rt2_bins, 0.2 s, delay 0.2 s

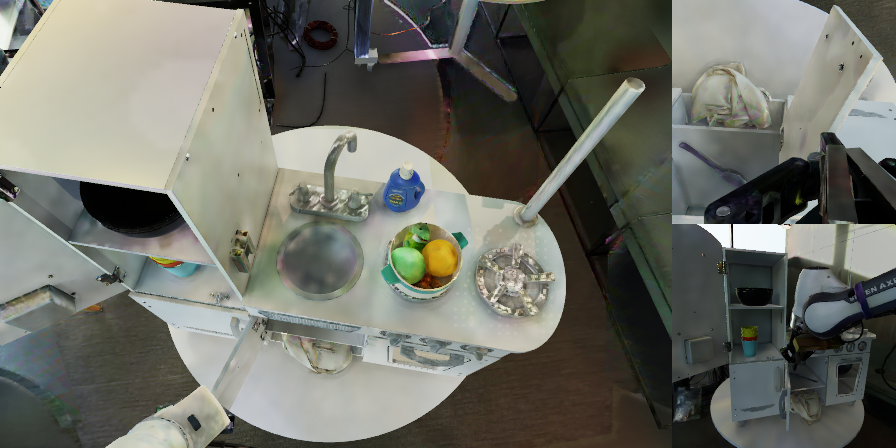R 531 208 403, 34 -3 -94, 11 99 1, 0. Camera 479 -10 1210, 45 0 -89, 0 -100 0

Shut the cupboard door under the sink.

0 137 138 120 128 128 128 254
